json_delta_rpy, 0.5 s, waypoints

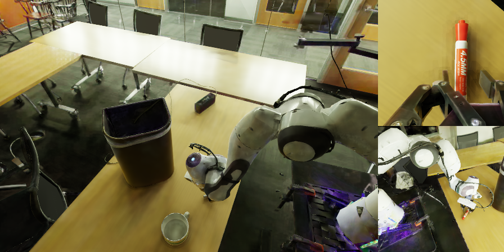R 537 -103 21, -26 -13 -96, -49 87 2, 48. Camera 499 421 1038, 20 -68 -71, -96 -27 -1

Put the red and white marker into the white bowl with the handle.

{"arm": {"position": {"x": 1.2, "y": -4.7, "z": -3.2}, "rotation": {"roll": -1.1, "pitch": -0.2, "yaw": -0.5}, "grip": 0.37}}
